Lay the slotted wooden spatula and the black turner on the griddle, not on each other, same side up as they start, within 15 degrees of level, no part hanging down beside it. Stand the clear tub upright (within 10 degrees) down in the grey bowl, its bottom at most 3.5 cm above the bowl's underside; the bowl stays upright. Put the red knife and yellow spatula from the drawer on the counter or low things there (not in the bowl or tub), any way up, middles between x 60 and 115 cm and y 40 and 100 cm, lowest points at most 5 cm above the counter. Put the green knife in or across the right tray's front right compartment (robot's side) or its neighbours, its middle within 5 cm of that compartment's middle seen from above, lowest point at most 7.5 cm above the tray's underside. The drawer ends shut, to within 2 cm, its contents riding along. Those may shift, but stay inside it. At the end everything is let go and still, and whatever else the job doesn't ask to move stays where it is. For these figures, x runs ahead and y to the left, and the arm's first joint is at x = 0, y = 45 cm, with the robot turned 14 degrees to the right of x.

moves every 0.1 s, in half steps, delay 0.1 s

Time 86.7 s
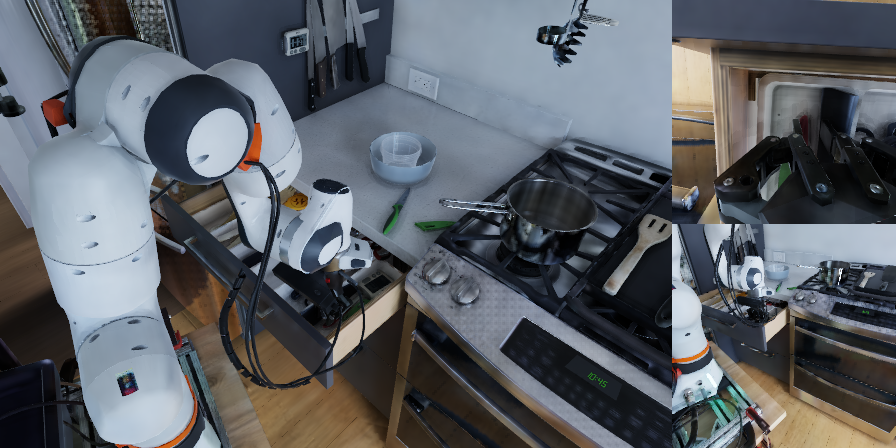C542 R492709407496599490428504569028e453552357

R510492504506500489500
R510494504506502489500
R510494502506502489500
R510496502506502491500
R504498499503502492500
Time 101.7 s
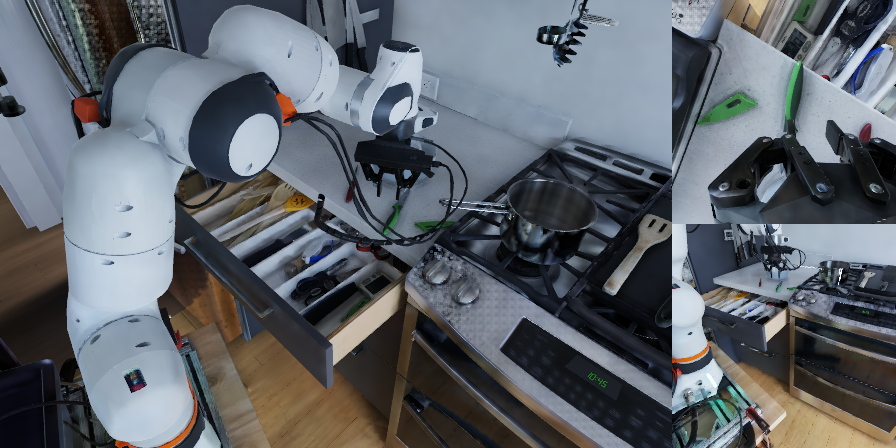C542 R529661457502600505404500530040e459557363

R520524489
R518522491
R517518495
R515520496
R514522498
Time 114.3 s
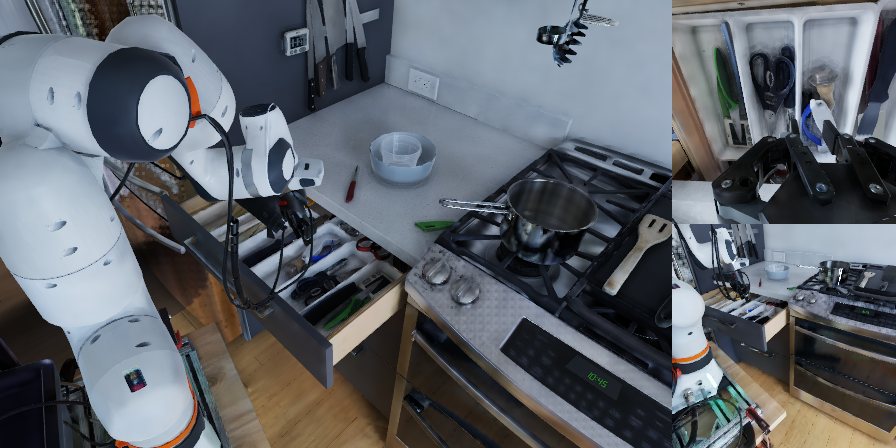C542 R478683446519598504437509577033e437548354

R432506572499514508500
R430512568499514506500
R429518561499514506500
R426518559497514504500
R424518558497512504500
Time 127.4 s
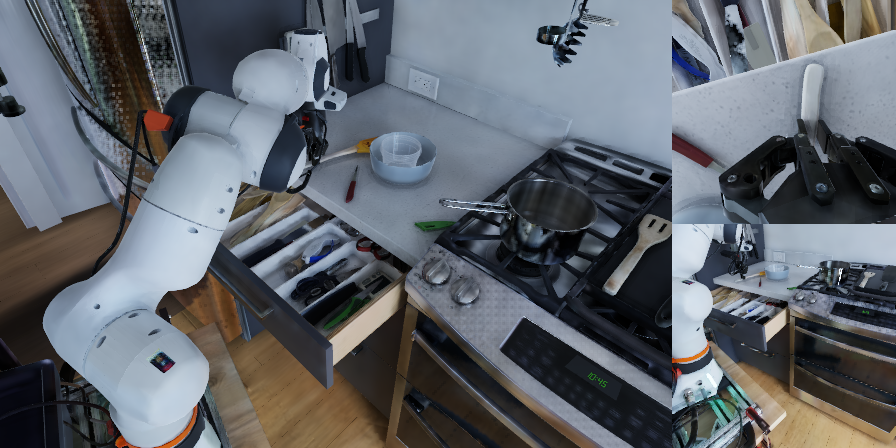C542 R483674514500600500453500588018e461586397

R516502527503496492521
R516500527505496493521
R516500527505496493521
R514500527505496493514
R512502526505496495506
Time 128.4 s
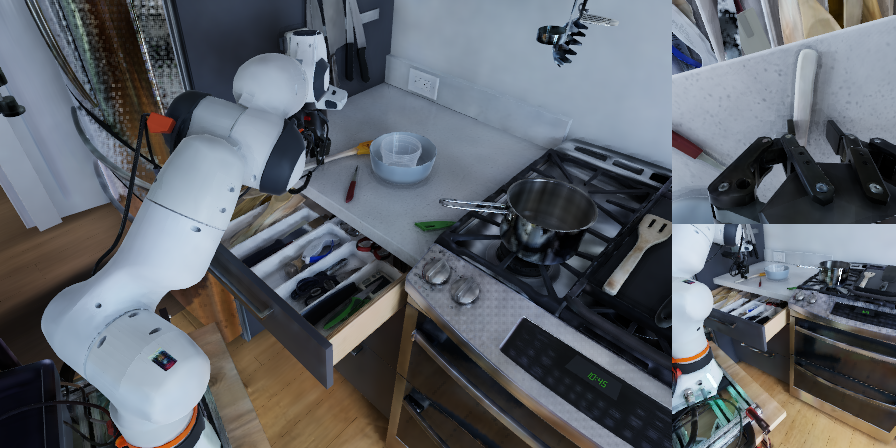C542 R485675518503600502451500587040e460589399

R498498498
R498498498
R496498497
R496498497
R497498495
R497498495
R499498496
R499498496
R499498496
R499498496
R499498496
R499498496
R499498496
R497498495
R497500495
R497500495
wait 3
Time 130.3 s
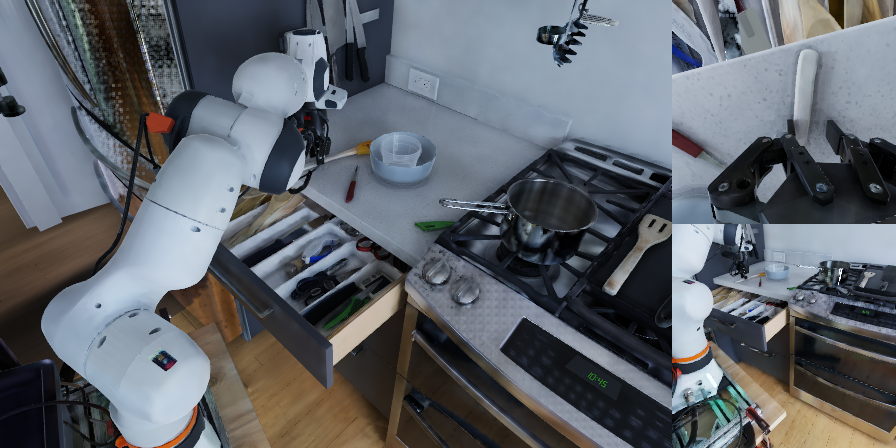C542 R484675518503600502451500587040e460589399

hold
hold
hold
hold
hold
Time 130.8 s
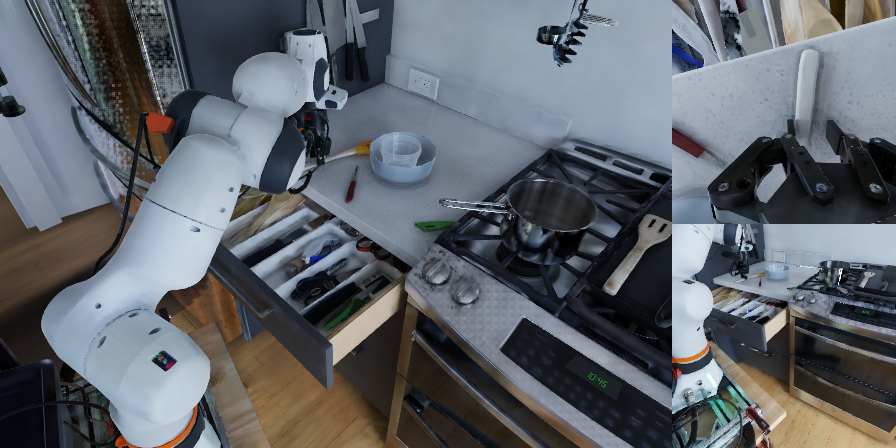C542 R485675518504600502451500587040e460588399

hold
R496478501
R494456499
R471452481496498499500
R447456463490494496500
R432468446487492496500
R421480436485492493500
R418488432483492491500
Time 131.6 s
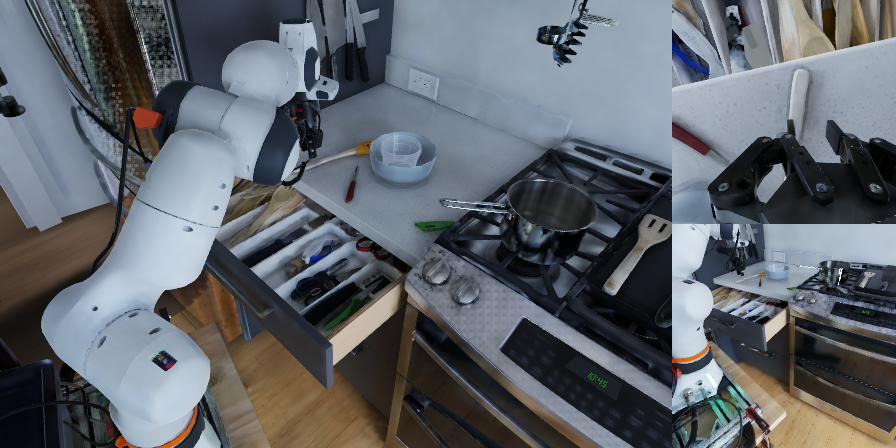C542 R478668515504600501448501585040e458583396

R420492430483494491500
R421494428485494492460
R422494429485494492460
R426494429487494492462
R426494431487496490471
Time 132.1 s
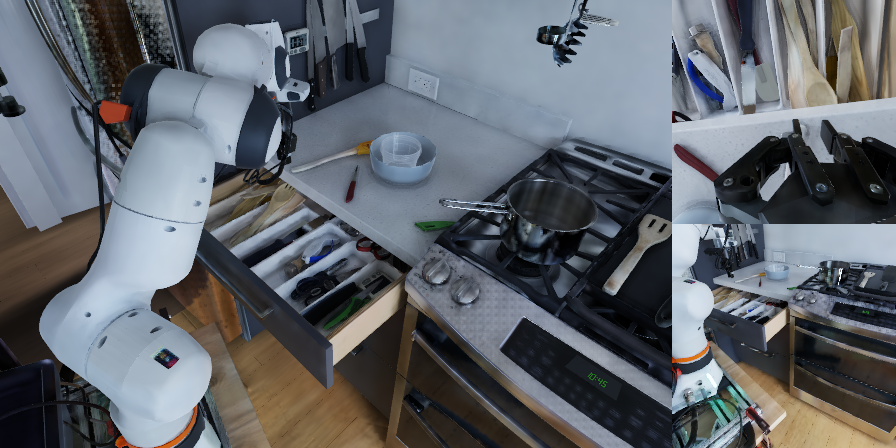C542 R462668505507600494443509582024e452574392

R424494433489496490480
R425496437489496492490
R425498437491494492500
R427500437491496492500
R427500437491496492500
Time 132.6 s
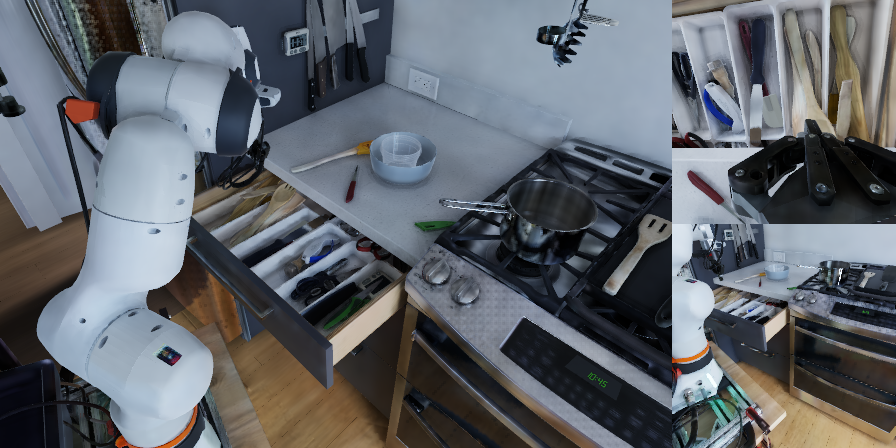C542 R448668495511599489440516578000e446567387

R429504438493496493500
R429506436493496493500
R431506436495496495500
R436508435495496495500
R438510433497498495500
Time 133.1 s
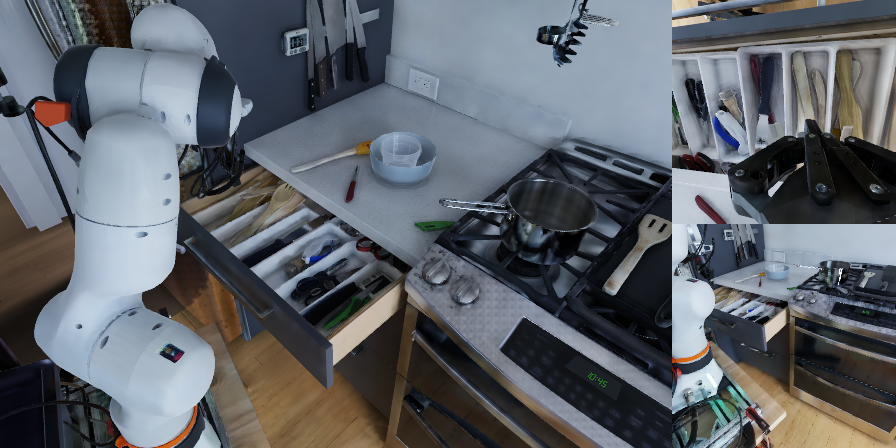C542 R433671482515597483437523574000e440562382

R442512434497498495500
R445514430499498496500
R445514428499496496500
R447514429
R447514429501498496500
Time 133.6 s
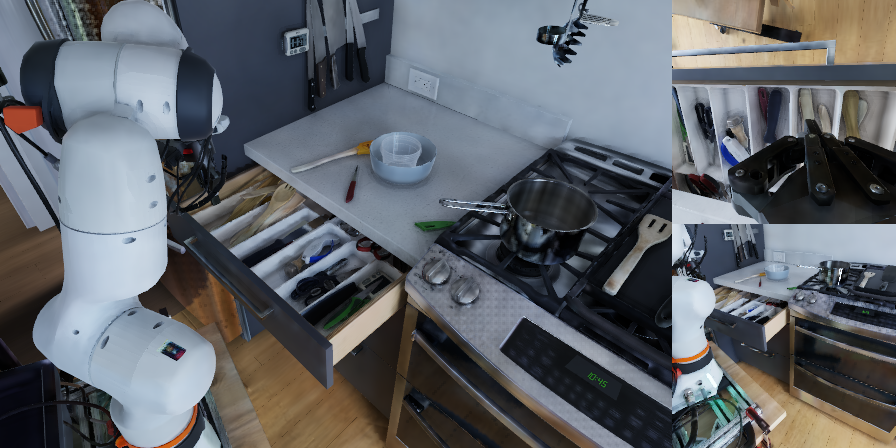C542 R422675468518596479436527572000e436558377

R449516429501498496500
R448516433501498496500
R448524435500498498500
R447528437500498498500
R449532441
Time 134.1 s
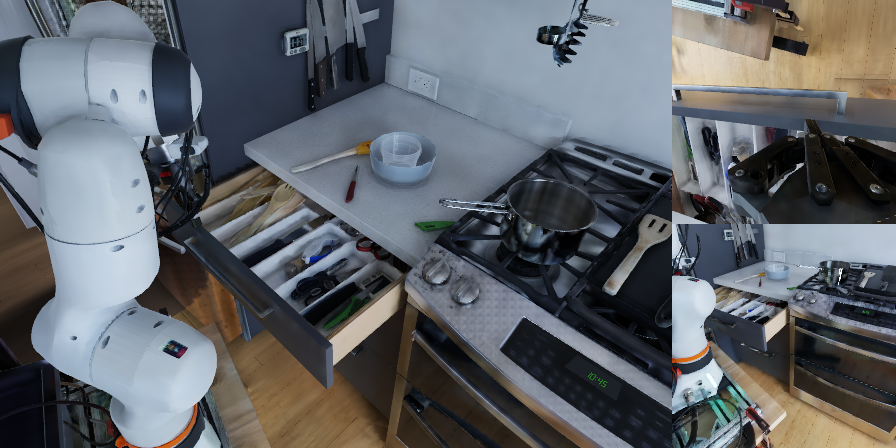C542 R413681453520595478435530570000e432554371

R451544450500498498500
R456550458
R462550470
R470542485
R480540501
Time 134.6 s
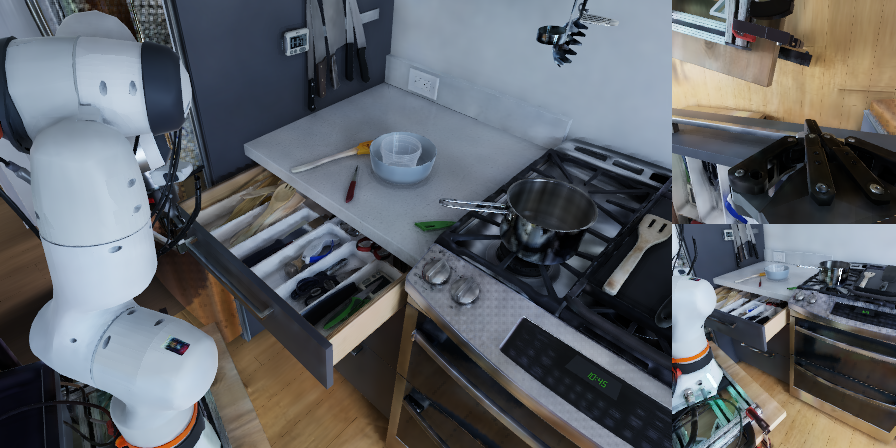C542 R406690441520595476435531569000e429553370

R486538514
R489538520
R490536523
R490532523
R490528523
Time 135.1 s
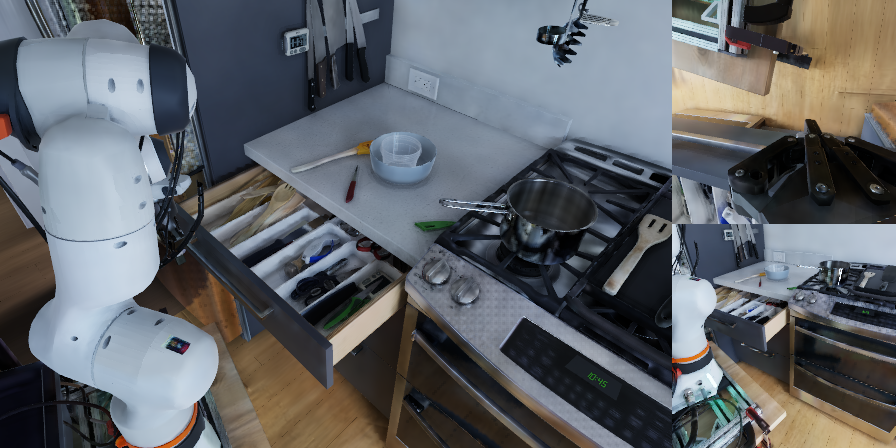C542 R405696439520595476435531569000e430555372

R492520525
R492518525
R492518525
R492518525
R492516525
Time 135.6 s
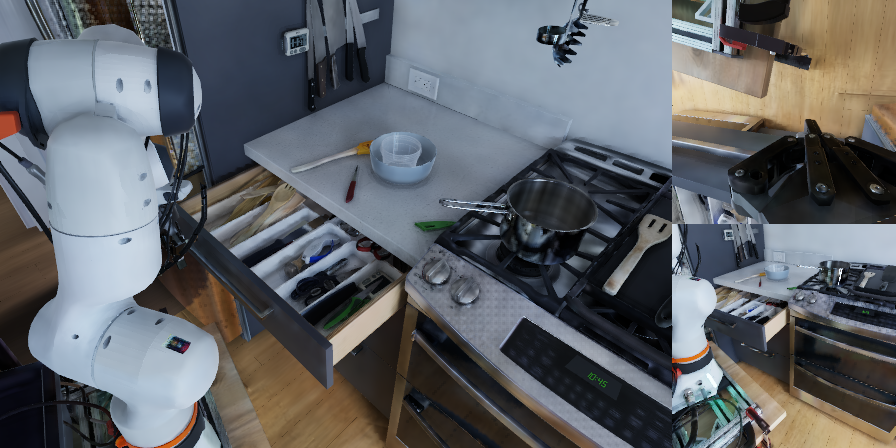C542 R404700439520595476435531569000e431556375

R492512525
R494508525
R494506527
R494504527
R492504525
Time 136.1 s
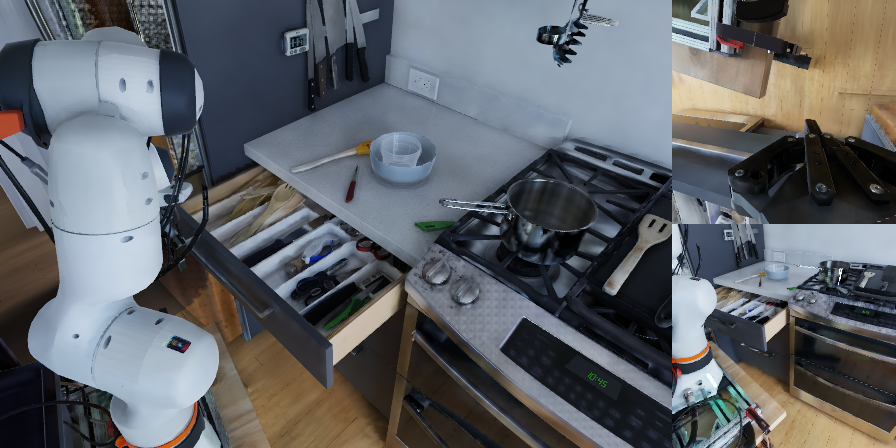C542 R404701439520595477435531569000e431557376

R493502521
R496502513
R499500506
hold
R502498498
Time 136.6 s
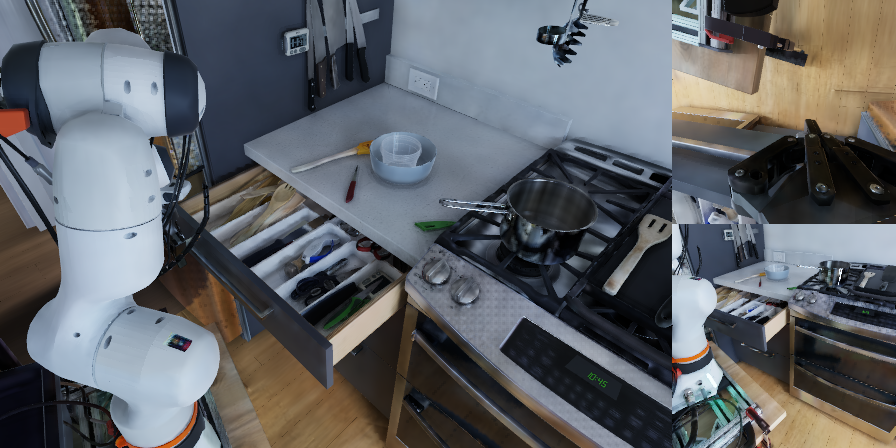C542 R403702442520595478434530569000e431558378

R503496496
R503496496
R503496496
R503496496
R503496496
R500496498
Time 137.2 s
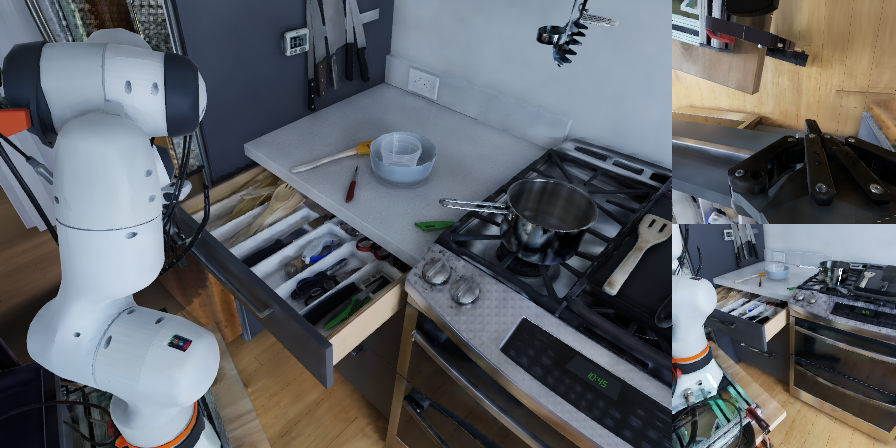C542 R403702442521595478435530569000e431558378

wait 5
R509498508
R518498515
R527500523
R536502530
R543504537502496498500
R546506542504496499500
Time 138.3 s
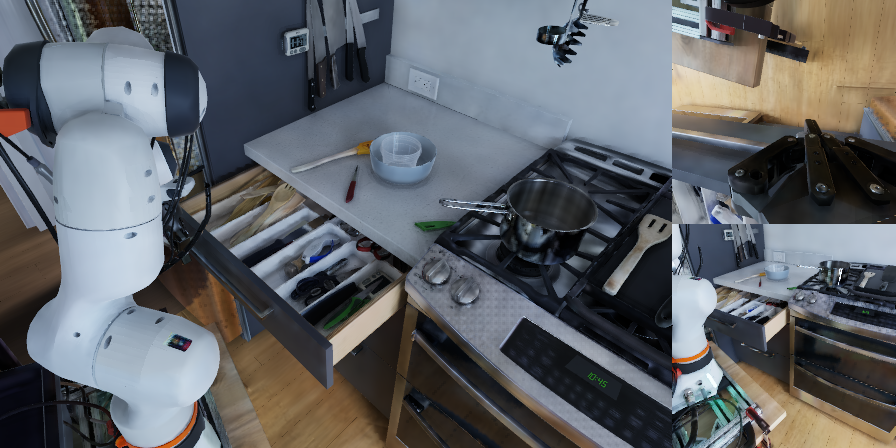C542 R406701445522595479436531570000e431558378

R554510551509494495500
R572510570515492492500
R581512578520494491500
R589512587524494492500
R591512590526496490500
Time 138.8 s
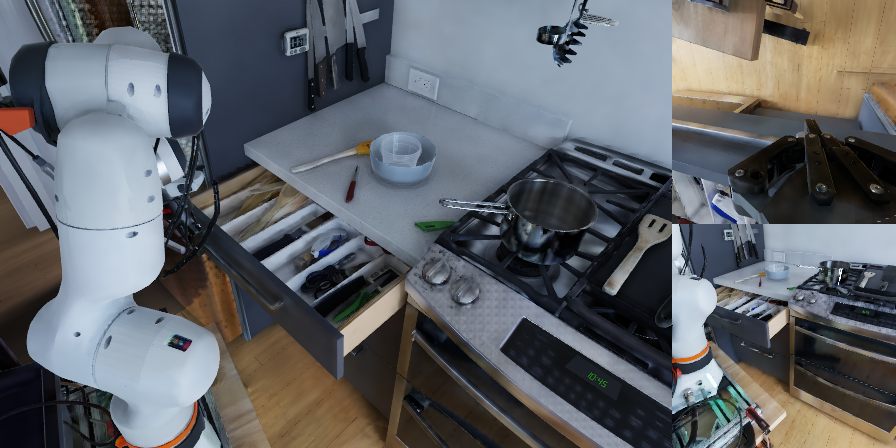C542 R414701452527595485434529570000e432559379

R583512585524496492500
R580512582524496492500
R576514581524494492500
R568514578524494492500
R568516580524494492500
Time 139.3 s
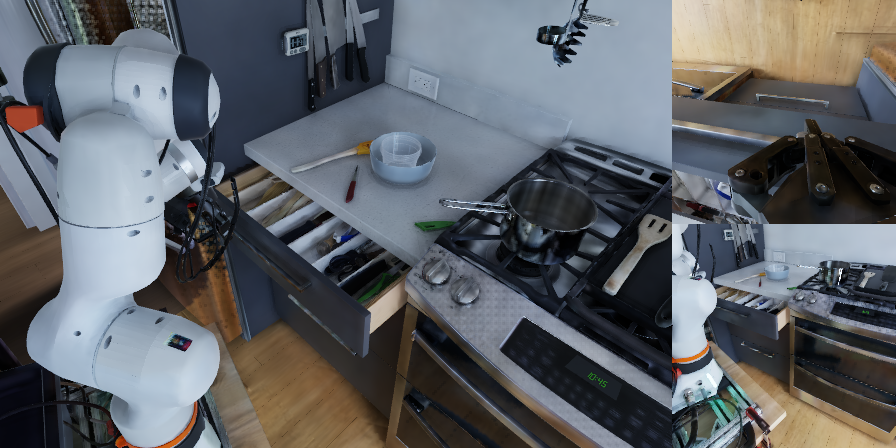C542 R429700465534594500434524571000e435560381

R570516582524496492500
R568516580524496492500
R570516582524494492500
R573516585526494492500
R570516582523494494500
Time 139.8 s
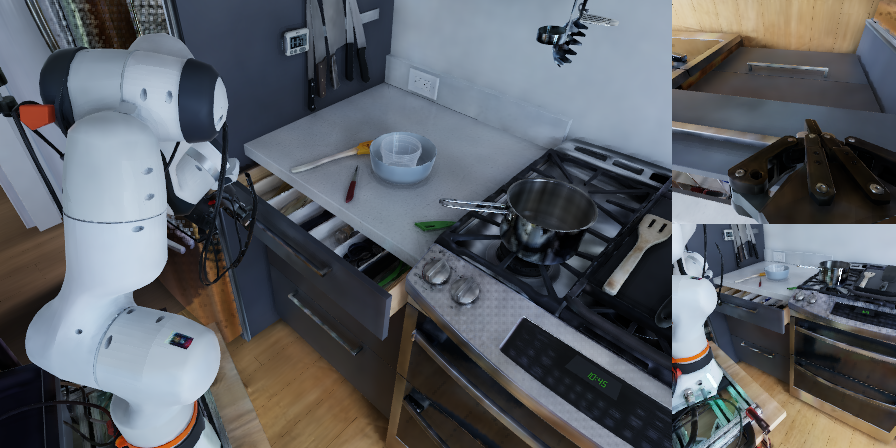C542 R441701477541590514434519572000e436563384

R571514585523494494500
R571514585523494494500
R566514580521494493500
R555514570517494495500
R545514560515494496500
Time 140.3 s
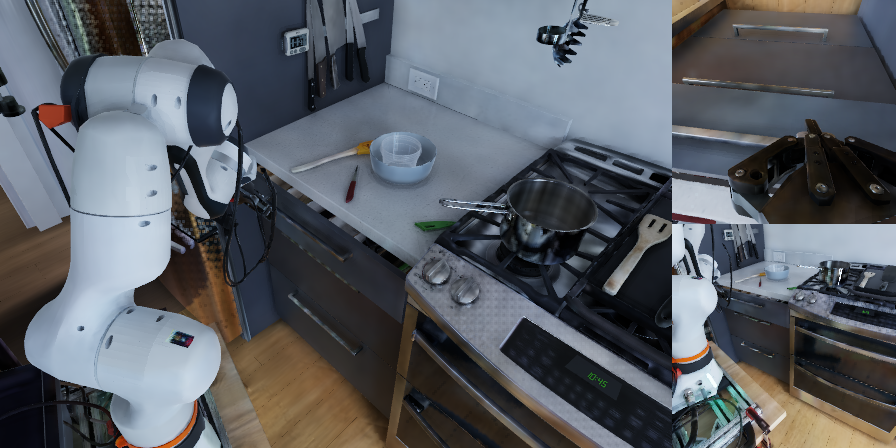C542 R453701488546585526433514573000e438566388

R536516552510496500500
R527518545506496503500
R517520533503496505500
R513522531501496504500
R512522528501494506500
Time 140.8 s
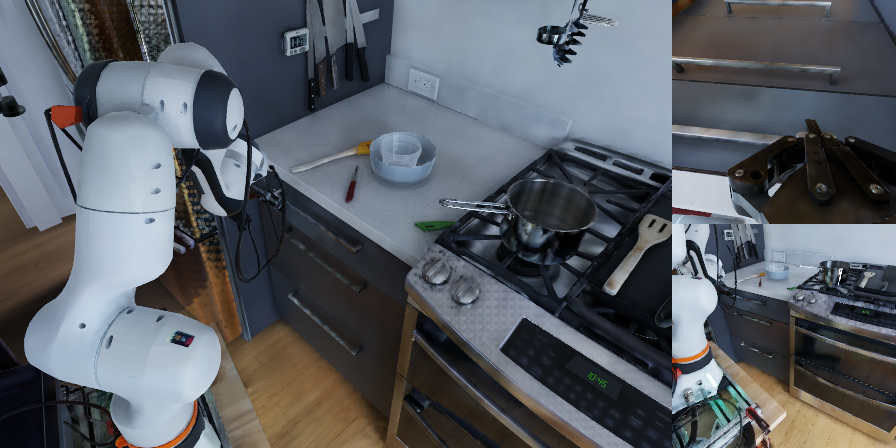C542 R461700495549581531433512573000e440569391

R512522528499494506500
R512522526499494506500
R514522527499494506500
R516522527499494506500
R516522527499494506500
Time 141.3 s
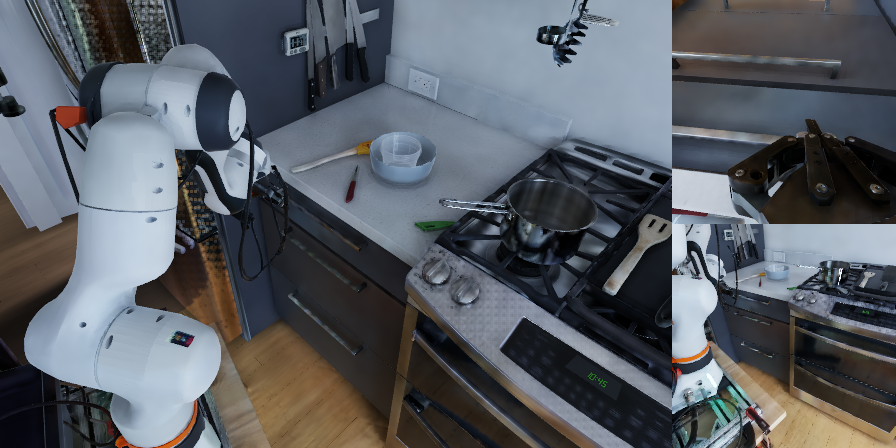C542 R463700498550581531434512574000e440570392

R514522525497494506500
R511522520497492508500
R505522517497494508500
R506520515499494508500
R506520513499494508500
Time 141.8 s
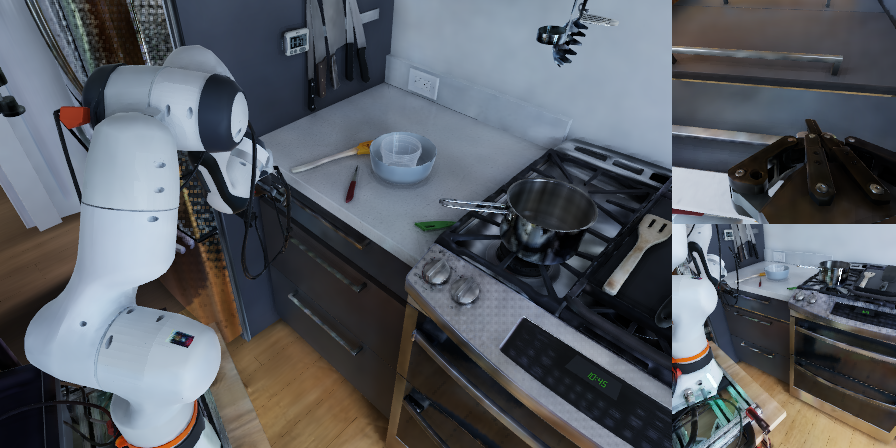C542 R464700500550581532433512574000e441571393

R506520513499494508500
R506520513499494508500
R506518511499496506500
R508516511
R508514511
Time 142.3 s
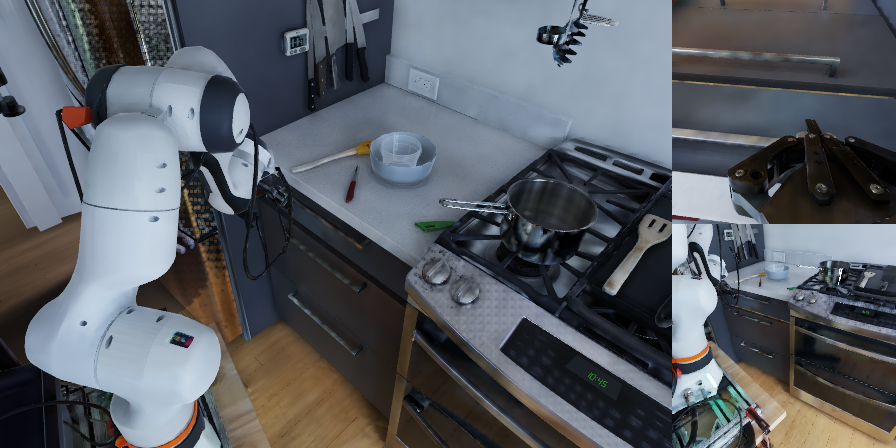C542 R464701500548582532432511573000e441572393

R509514510
R509512510
R507506507
R501500504
R500496502
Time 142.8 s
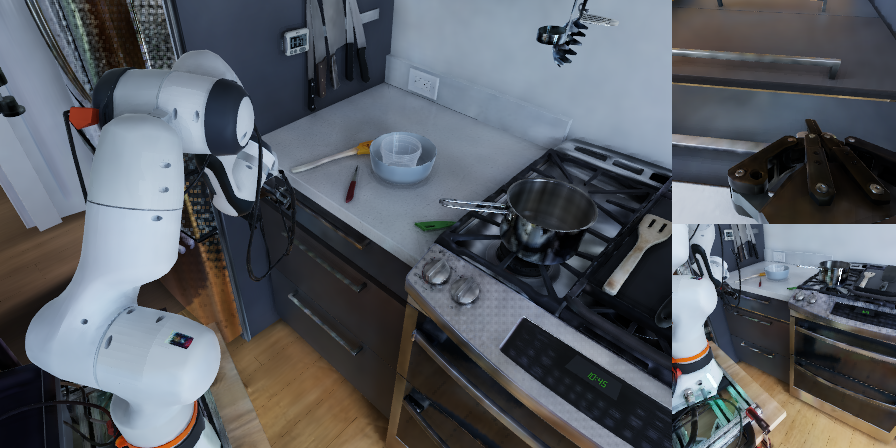C542 R465703501546582532431510572000e442573394

R500494502
R500494502
R484492487
R470492473
R452486456500500500522
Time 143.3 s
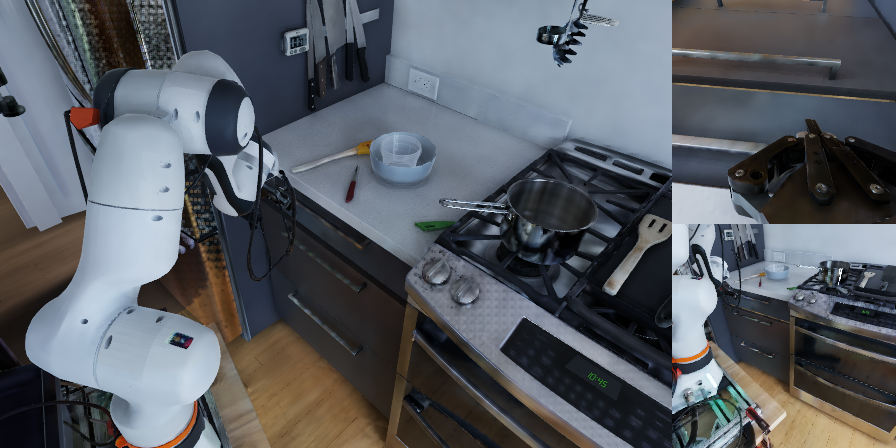C542 R465704501546583532431510572000e442573394

R441480442500500500522
R440480433500502500519
R438472421498502500540
R437466413498504498540
R447468416498504498540
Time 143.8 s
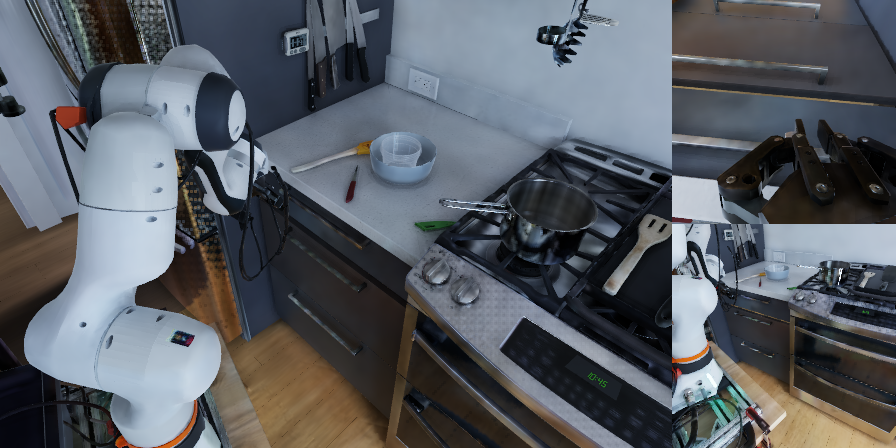C542 R458700499545583534430509570025e440570392

R458472422498506498540
R472482433498506498540
R483492443496506497540
R486500447496508497533
R488504451496508497524
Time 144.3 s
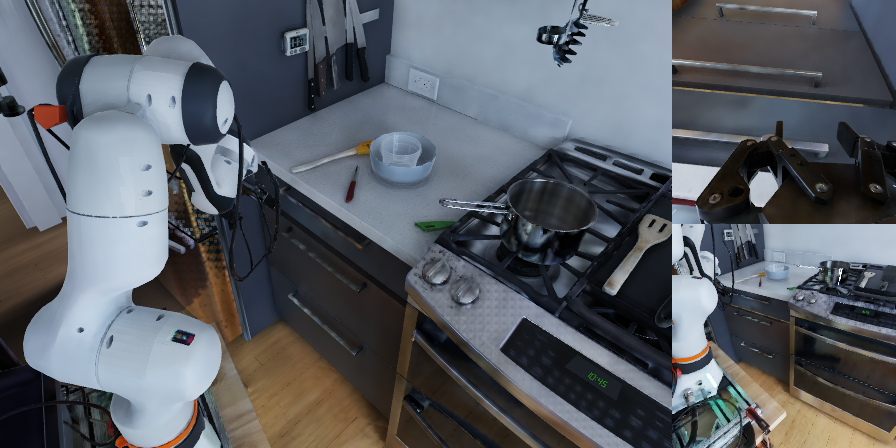C542 R453696494545582535429509570068e438565387

R485506453496506499516
R485506455498506500507
R486504461498506500500
R491500470
R495498483
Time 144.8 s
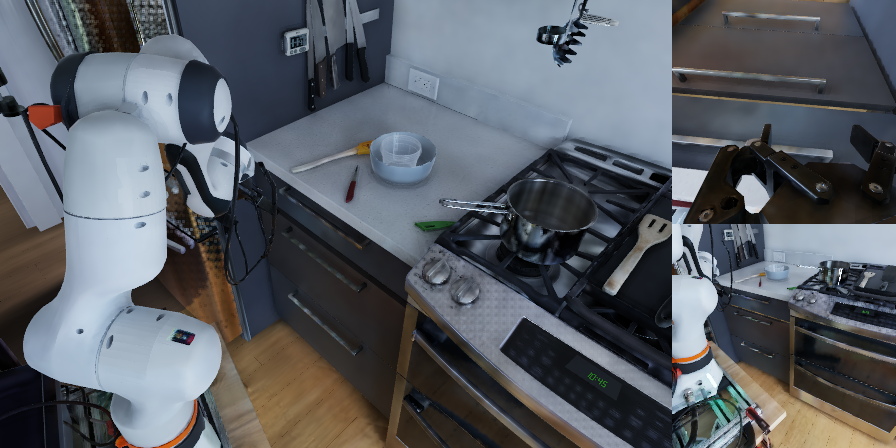C542 R452696490546583533431510571087e437564386

R499498494
hold
R503502505
R501504504
R501504504
R501504504
R501504504
R501504504
R501504504
R501504504
R501504504
R501504504
R501504506
R501504506
R499502506
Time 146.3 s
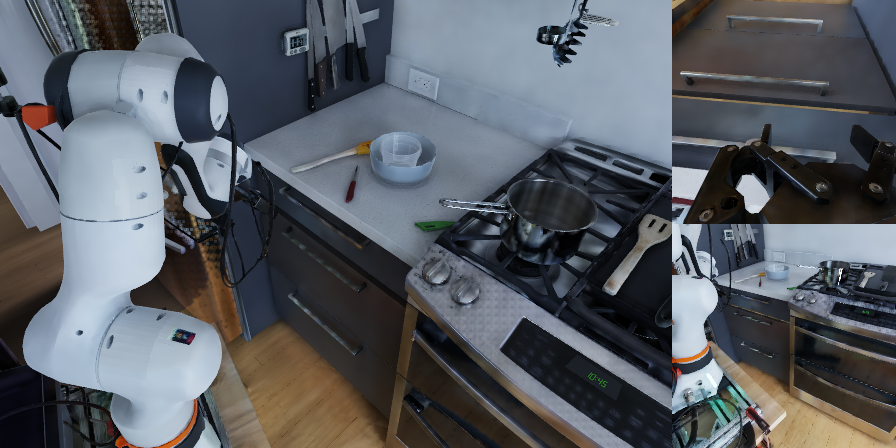C542 R451696487547582532432511572087e436563384

R499502506
hold
hold
hold
hold
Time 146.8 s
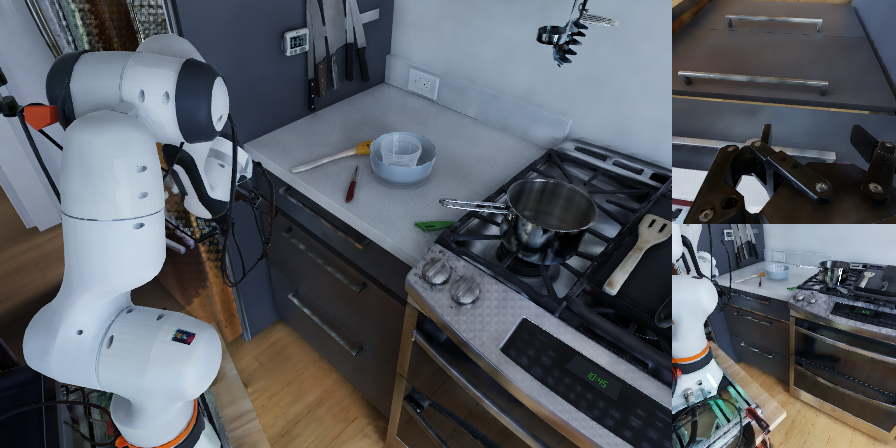C542 R451696488547583532432510572087e437563385

hold
hold
hold
hold
hold
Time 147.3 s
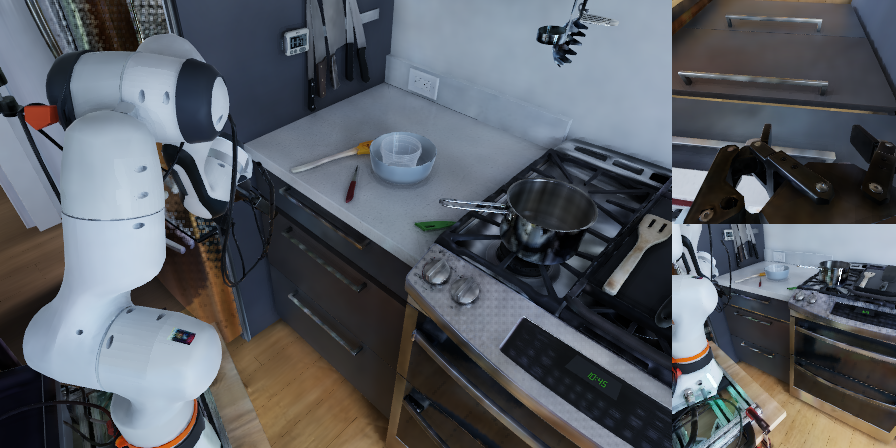C542 R451696488547582532432510572087e437563385

hold
hold
hold
hold
hold
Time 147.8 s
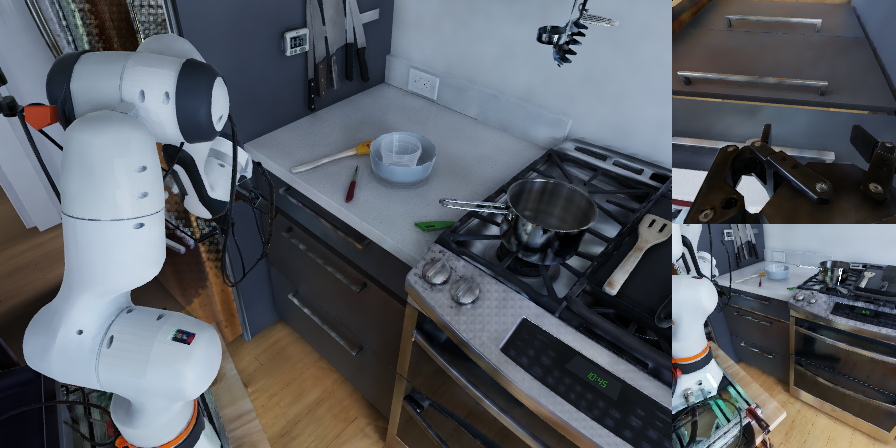C542 R451696488546583532432510572087e437563385

done
